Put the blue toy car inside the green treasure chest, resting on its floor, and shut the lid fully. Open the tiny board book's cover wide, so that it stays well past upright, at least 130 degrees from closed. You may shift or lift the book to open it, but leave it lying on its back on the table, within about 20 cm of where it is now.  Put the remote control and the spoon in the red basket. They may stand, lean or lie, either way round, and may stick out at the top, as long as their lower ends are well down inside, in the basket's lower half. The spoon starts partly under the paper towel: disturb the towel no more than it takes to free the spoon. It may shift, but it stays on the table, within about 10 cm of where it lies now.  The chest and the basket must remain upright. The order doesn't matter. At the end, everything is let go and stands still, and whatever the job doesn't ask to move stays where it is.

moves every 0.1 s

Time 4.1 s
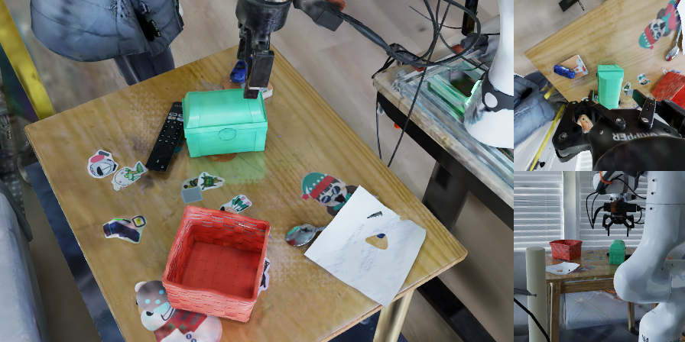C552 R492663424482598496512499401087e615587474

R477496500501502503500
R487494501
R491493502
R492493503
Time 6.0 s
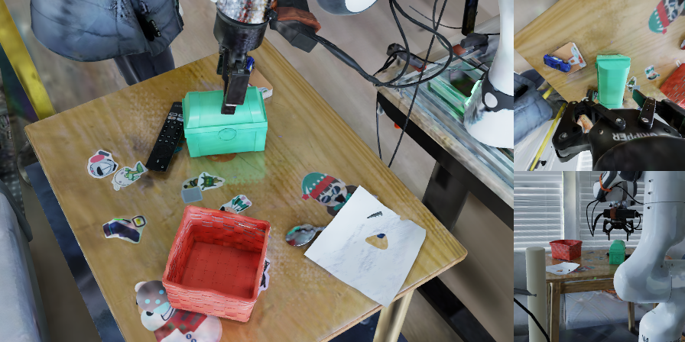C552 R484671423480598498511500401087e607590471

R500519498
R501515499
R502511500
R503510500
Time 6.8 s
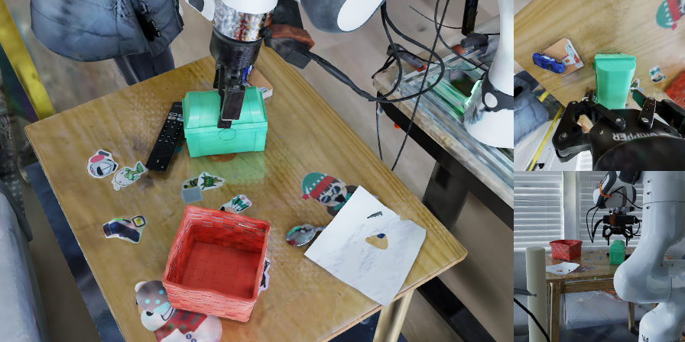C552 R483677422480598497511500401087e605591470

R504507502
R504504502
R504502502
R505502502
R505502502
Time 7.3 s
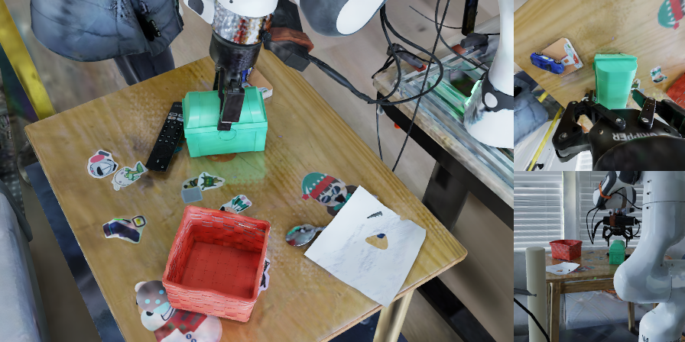C552 R483678422480598497511500401087e604591470

R505502502
R504500502
R504499502
R503497501
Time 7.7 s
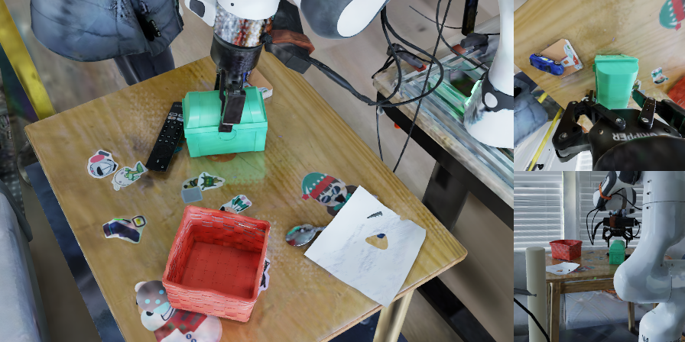C552 R483679422480598497511500401087e604591470

R503497501
R502498501
hold
hold
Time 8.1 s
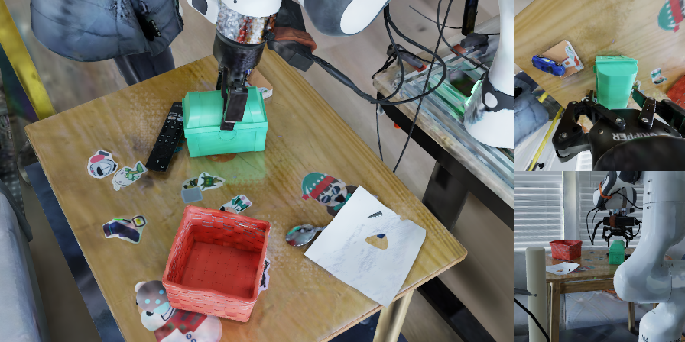C552 R484678423480598497511500401087e605591471

hold
hold
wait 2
R499500499500499500460
R499500499500499500460
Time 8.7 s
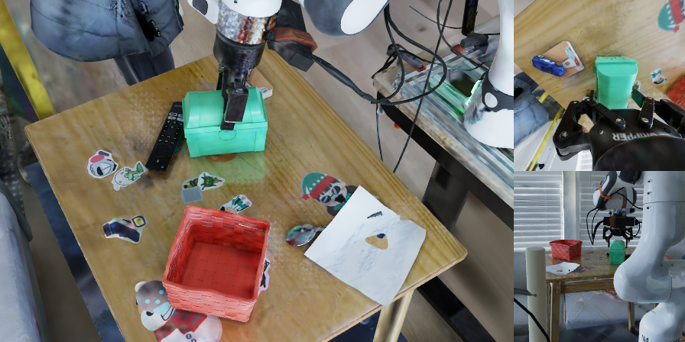C552 R484678423480598497511500401080e605591471

R499500499500499500460
R499500499500499500460
R499500499500499500460
R499500499500499500460
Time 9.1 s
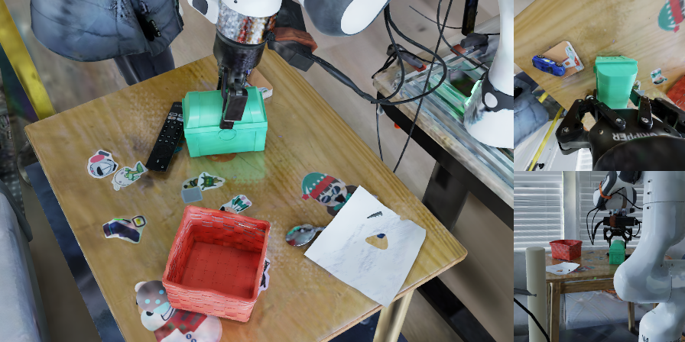C552 R484678423480598497511500401073e605591471

R499500499500499500460
hold
hold
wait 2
R499499500498500500490
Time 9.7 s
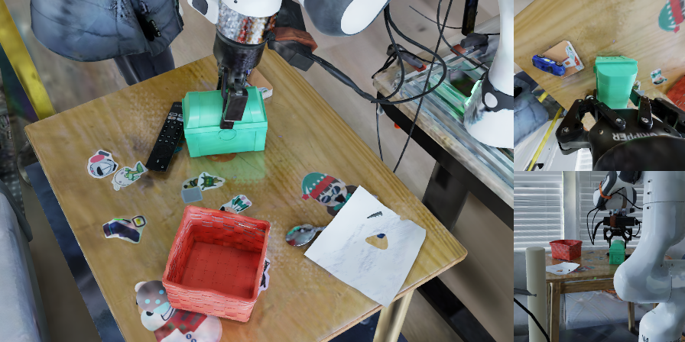C552 R484678423480598497512500401073e605591471

R499498500495500500490
R499496501490500499490
R501495501485500498490
R502493503481501497490
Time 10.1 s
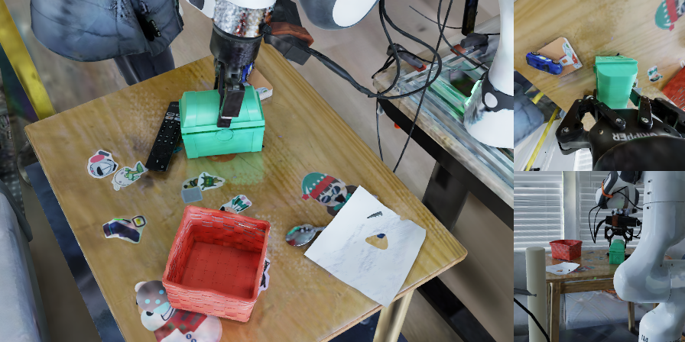C552 R482678422480597489513491401073e605590472

R504492504479501497490
R505491505476501497490
R506490506474501496490
R506490507473501496490
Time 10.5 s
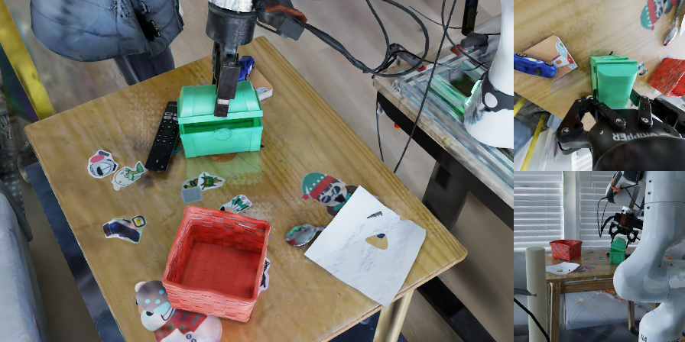C552 R482675423483593466511468406073e606590475

R506490507473500496490
R507490506473500496490
R509491505473500496490
R509491505473499496490
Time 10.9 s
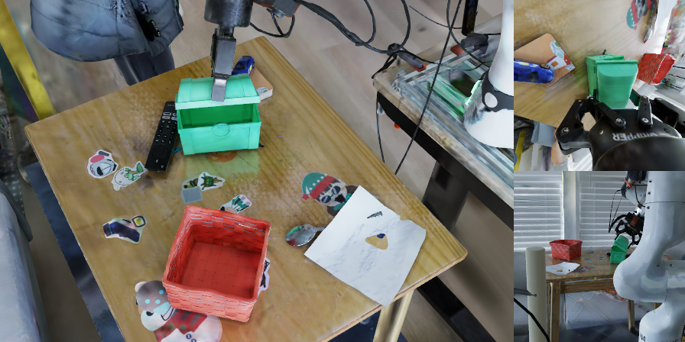C552 R481673426485581443510444418073e606590478

R509492505473499495490
R508493505473499495490
R505494504473499495490
R503495503475499496490
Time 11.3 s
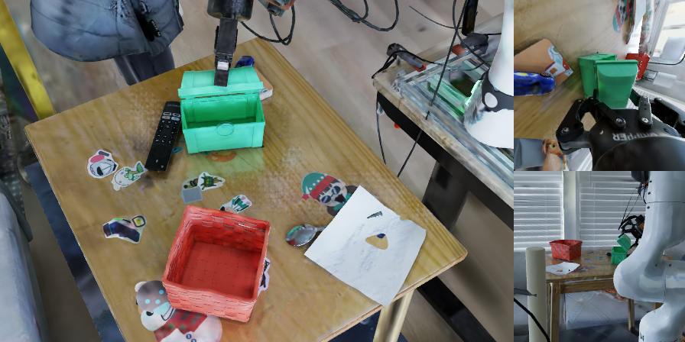C552 R482671429487564424508425435073e604590481

R502496502476499496490
R502497501479499497490
R502498500481499497490
R502499500484499497490
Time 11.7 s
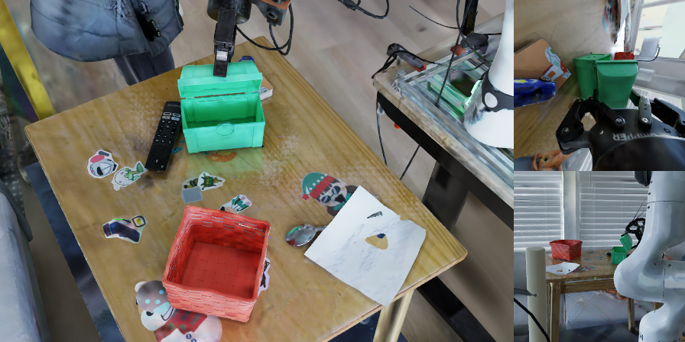C552 R482670430488549413506413450073e601592483

R502500500486499498490
R502500499490499498490
R502501498494499499490
R502501498496499499490
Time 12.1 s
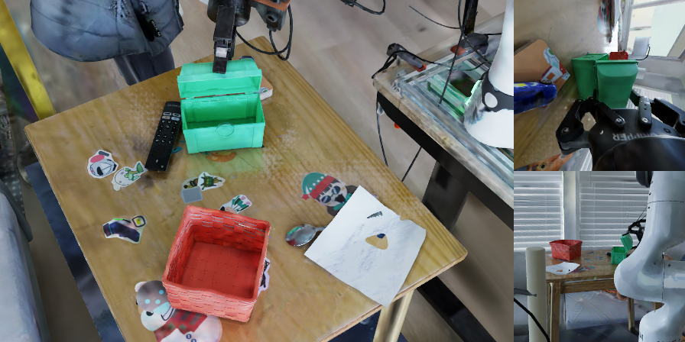C552 R482670431488542410505410457073e599593484

R502501497497498499490
R502501497497498499490
R502501498497499499490
hold
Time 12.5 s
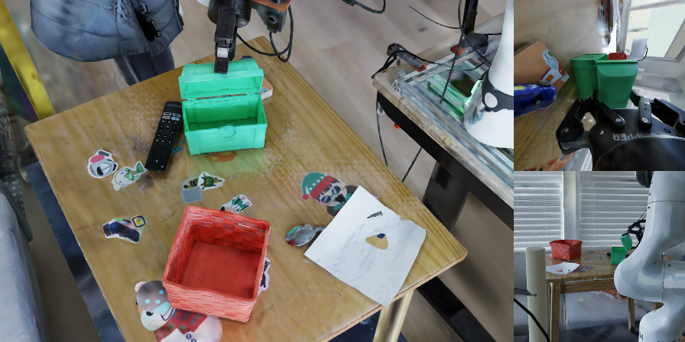C552 R483670430490540409505409459073e599593484

hold
R500502499
R500502499
R500502499
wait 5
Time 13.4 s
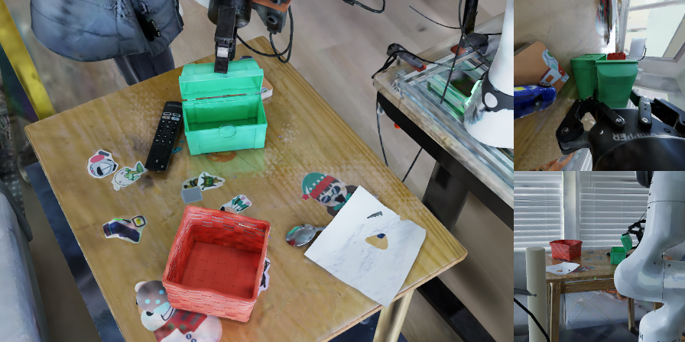C552 R483670430490539409505409460073e598593484

R500502499500500500515
R500502499500500500515
R500502499500500500515
R500499500500500500508
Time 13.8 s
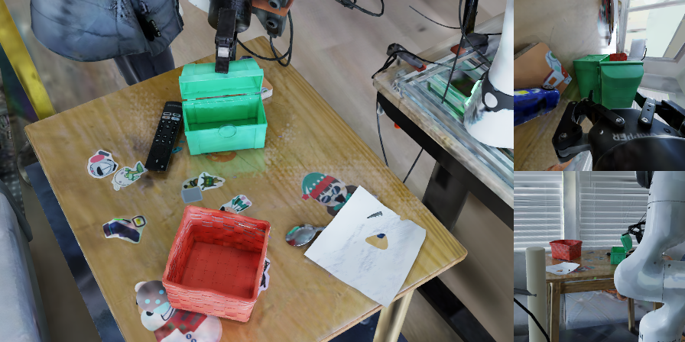C552 R483672430491540409504408460088e597594484

R499493501
R498491502
R499490502
R499492502
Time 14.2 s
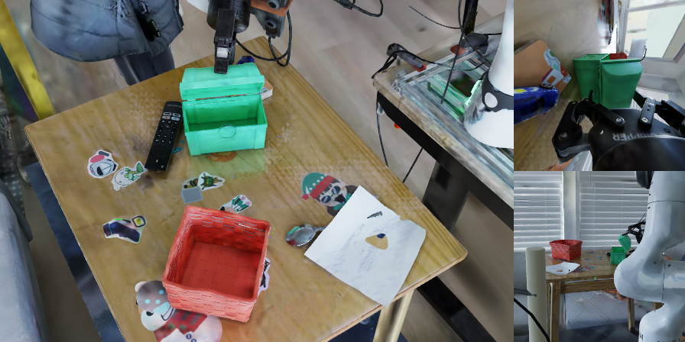C552 R482672429491539409505408460087e597594484

R501493502
R501495502
R502497502
R503494513
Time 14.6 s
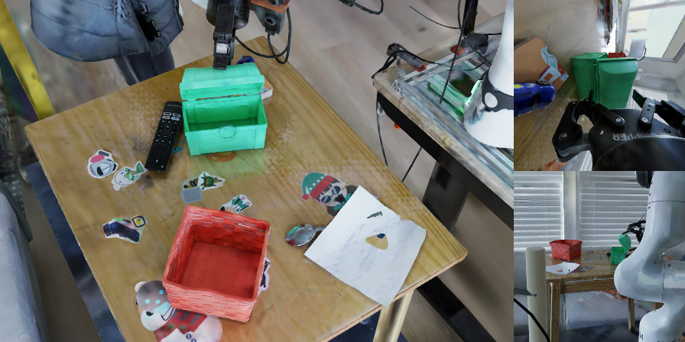C552 R482670430490539409506409460087e598593484

R505491525
R507488536504500497500
R509486543507499495500
R509490540516498489500
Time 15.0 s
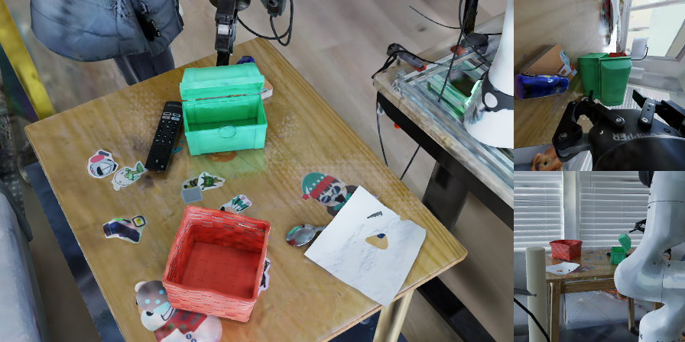C552 R483667441490543410503410456087e600592486

R508495534523497485500
R506501527528497482500
R503505523530498481500
R501511521531499480500
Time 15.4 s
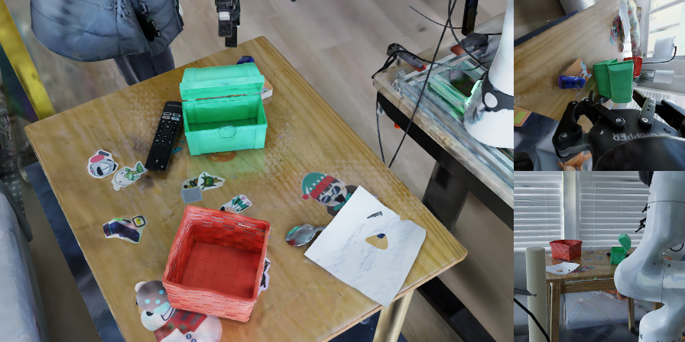C552 R486666450501567426491426433087e601592486

R499515521532499480500
R496520520533499480500
R494524519533500480500
R493528517534500480500
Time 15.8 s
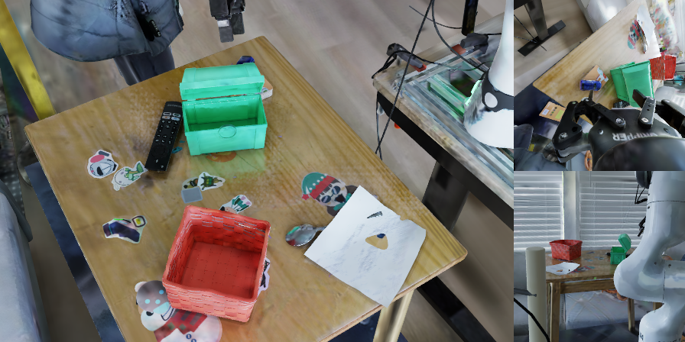C552 R489670457515586451479454413087e596594483

R494529517534500481500
R494529516535501482500
R495528516535501482500
R494521511525501487500
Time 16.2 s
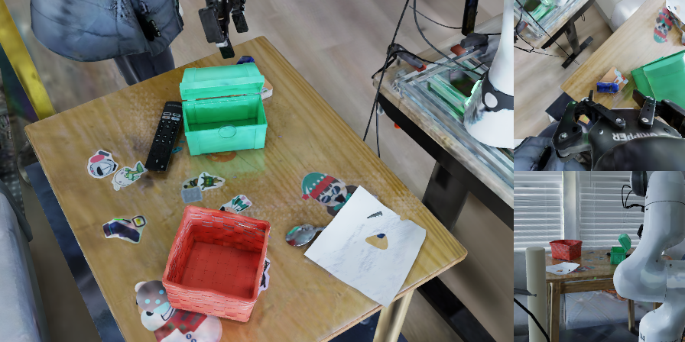C552 R490677461531593481474489404087e587600479

R492514506515500492500
R492508504508500496500
R494503504504500498500
R496501503503500498500
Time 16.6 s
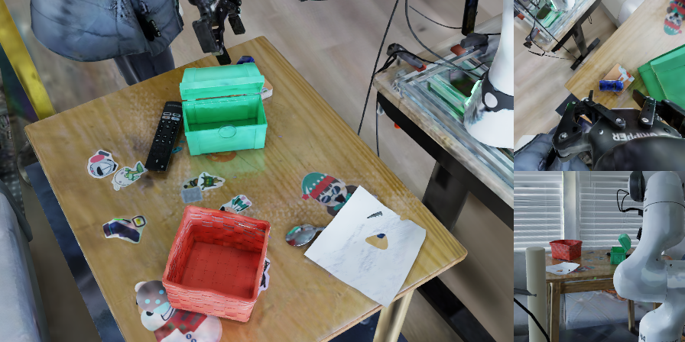C552 R489679463535593488473498404087e583604477

R497502501503500498500
R497504499
R497505498
R498504498
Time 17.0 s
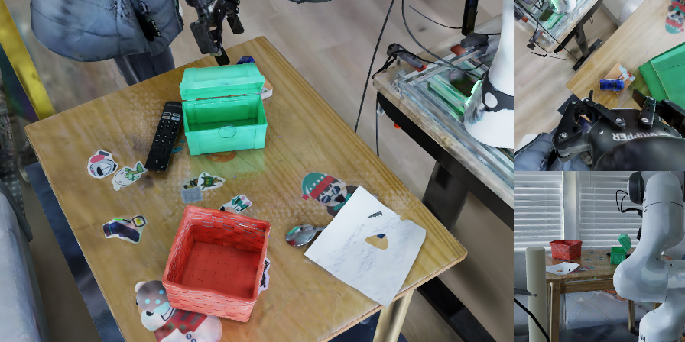C552 R488680462536593490473500404087e581605476

hold
hold
R501498501
R502498501
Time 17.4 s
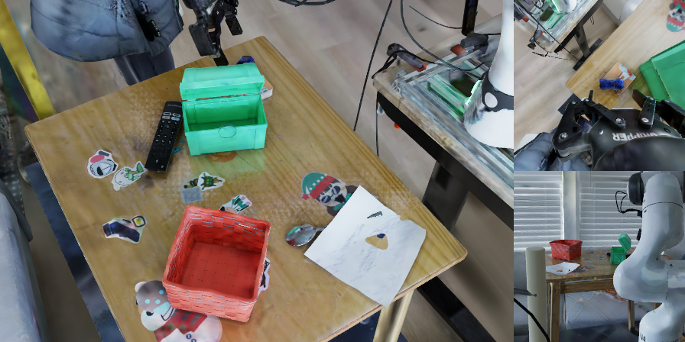C552 R488680463536593490473501404087e580606476

R502498500
R502499500
R502499500
R502498499497505495500
R502497499495510490500
R502503497494514487500
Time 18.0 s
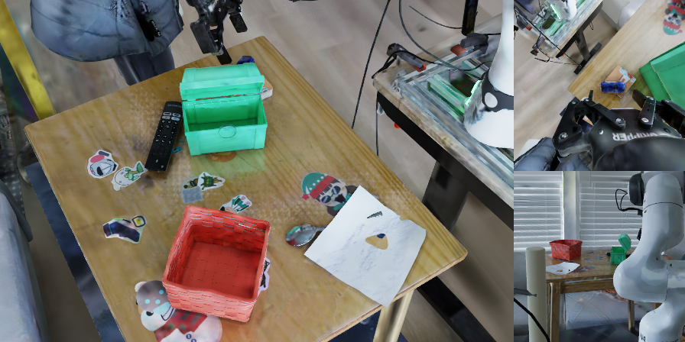C552 R490679463541590488468502405087e579607476

R500511494492515486500
R500519492494511490500
R501522490495507494500
R502519488497504498500
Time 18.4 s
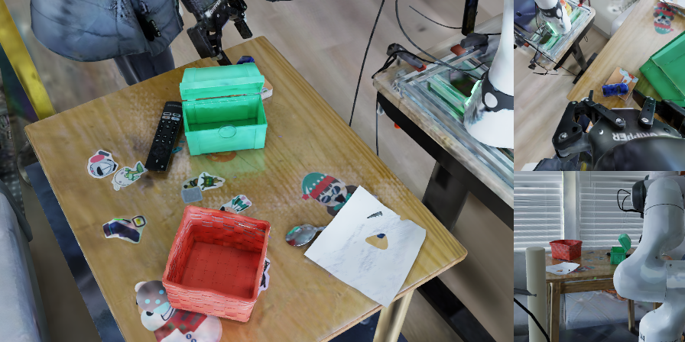C552 R492683463549585481460503409087e575611478

R504514487497502499500
R504512488497502501500
R502510489497502501500
R502510490497503502500
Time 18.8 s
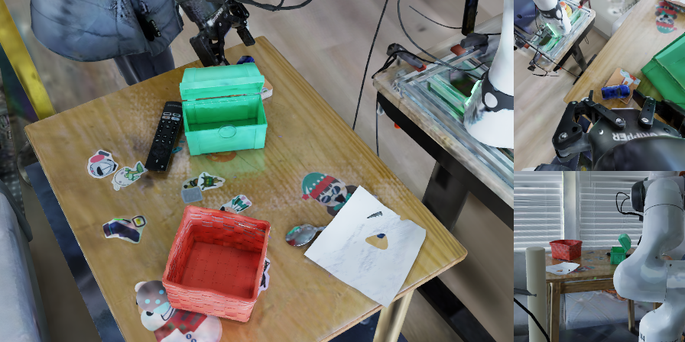C552 R493686462550584481460504408087e575612477

R503510490497503502500
R504510490497503502500
R505509490497503502500
R504506490497502502500
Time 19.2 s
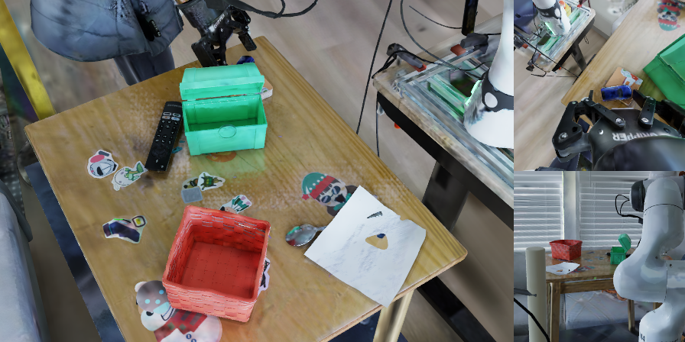C552 R494689462551584481460504409087e575611477

R503503491496502502500
R502502492496502503500
R501501492496502503500
R501501492496502503500
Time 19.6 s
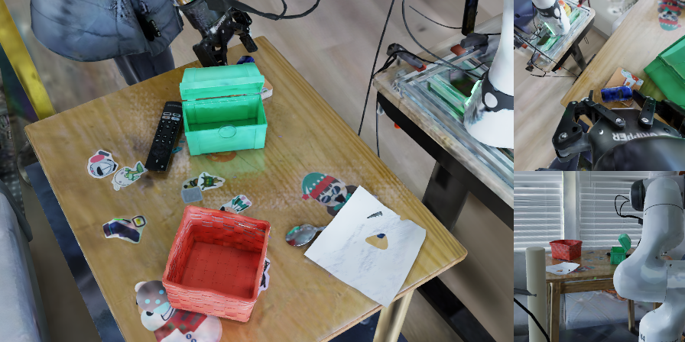C552 R494689461550584481459503409087e576611477

R501501492497502502500
R501501493497502502500
R501501495
R501501497
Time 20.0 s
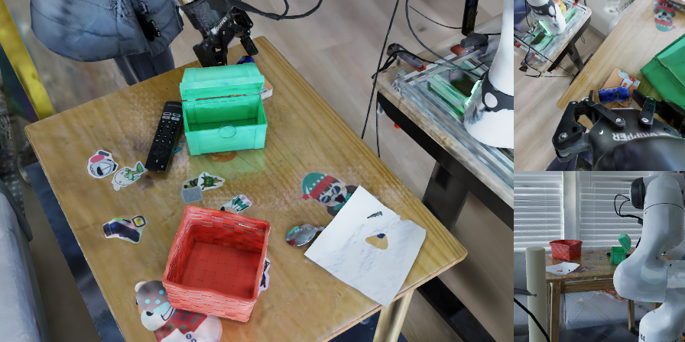C552 R494689460548585478458500409087e577609477

hold
hold
hold
hold
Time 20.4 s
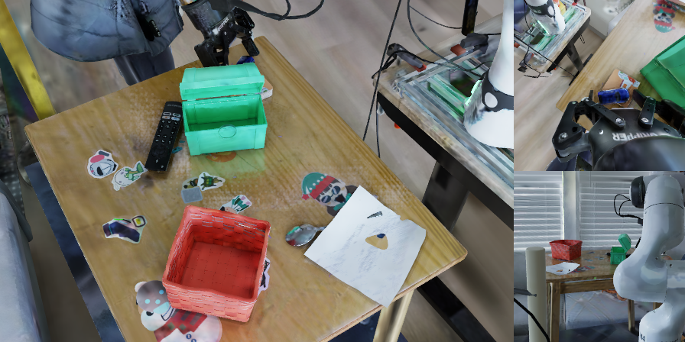C552 R494689459548585477458500409087e578608477

hold
R499500501500500500460
R499500501500500500460
R499500501500500500460
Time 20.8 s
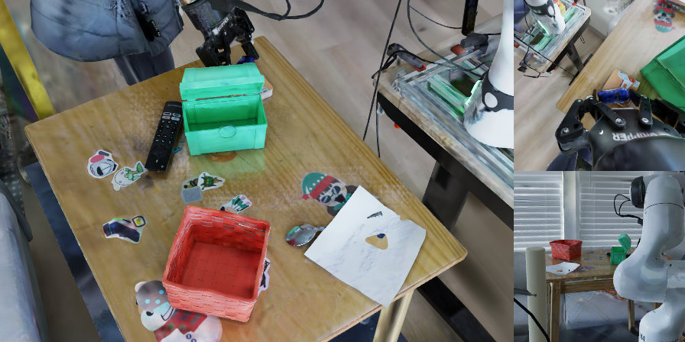C552 R494689459548585477458500409072e578608477

R499500501500500500460
R499500501500500500460
R499500501500500500460
R499500501500500500460
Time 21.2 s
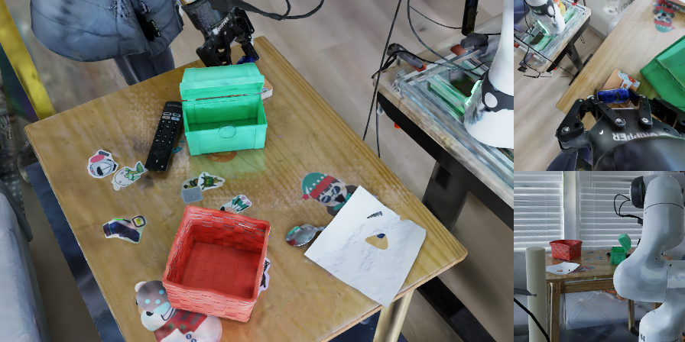C552 R494689459548585477457500410071e578608477

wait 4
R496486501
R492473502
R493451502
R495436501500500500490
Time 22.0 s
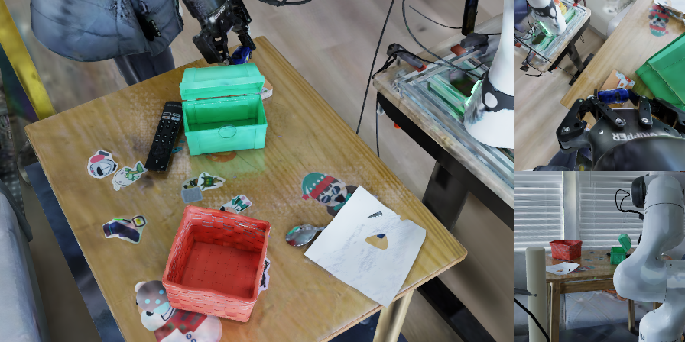C552 R493682460546586477458499409071e578608478

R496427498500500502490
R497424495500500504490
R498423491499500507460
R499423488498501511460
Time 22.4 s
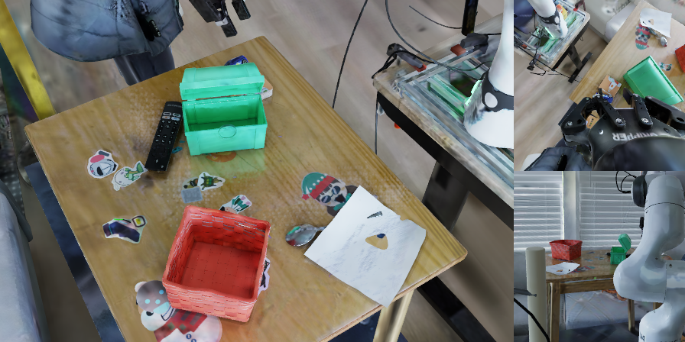C552 R490660459540589476459494409048e579607479

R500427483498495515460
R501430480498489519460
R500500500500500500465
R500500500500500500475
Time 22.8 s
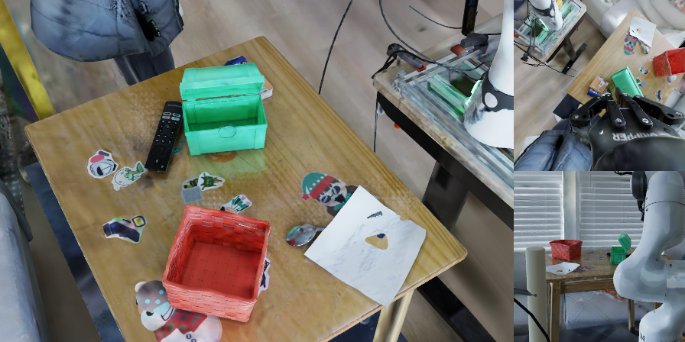C552 R490642455529592475463486408011e584602479

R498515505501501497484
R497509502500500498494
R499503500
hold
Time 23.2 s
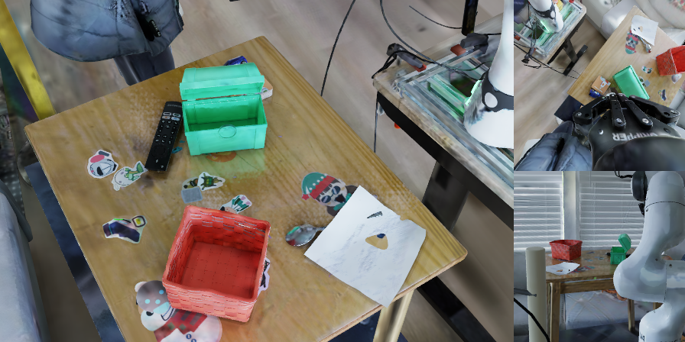C552 R490645456531592475462487408001e583603479

hold
R495519507502507499514
R491537514503514497500
R487553522504521496540
